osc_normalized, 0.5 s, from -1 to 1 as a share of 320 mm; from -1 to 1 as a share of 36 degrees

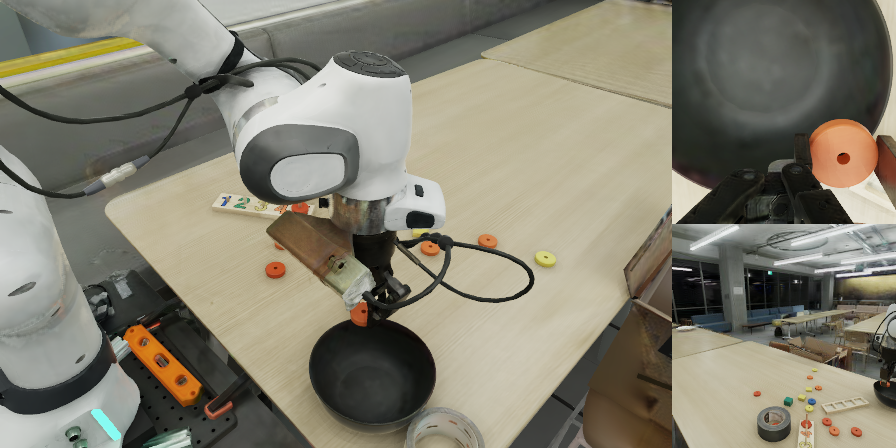R 333 -215 112, 2 0 -100, 4 100 0, 36. Camera 3 -516 602, 54 58 -61, 74 -68 0

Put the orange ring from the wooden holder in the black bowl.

[-0.010, -0.059, -0.221, 0.004, -0.001, 0.002, 0.99]
